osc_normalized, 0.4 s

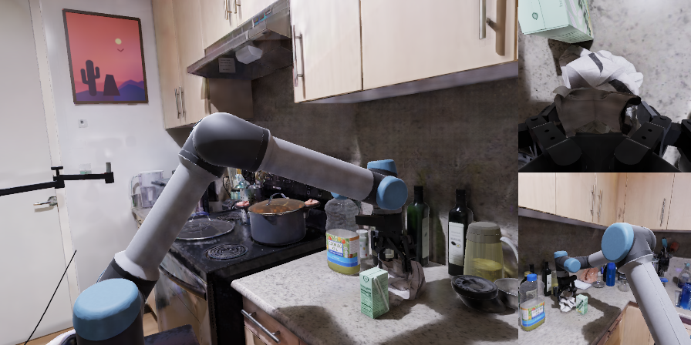R 726 -23 80, -1 -14 -99, 6 99 -14, 85. Camera 30 -668 473, 42 90 -11, 90 -42 -7

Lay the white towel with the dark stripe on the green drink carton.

[0.000, -0.007, -0.024, 0.000, 0.000, 0.000, -1.00]
